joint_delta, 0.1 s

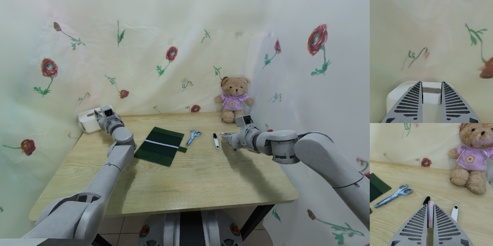R joints -76 -39 -6 -130 56 -57 -23, 424 -177 62, 76 23 -61, 29 -96 0, 12. L joints 53 9 6 -64 -12 -9 42, 585 485 113, 76 65 -4, 65 -76 0, 45. Base. Camera -112 24 578, 78 -1 -63, -1 -100 -1

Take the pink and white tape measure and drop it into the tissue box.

R530525482482516465465488 L557518502405497537484505 B500500500
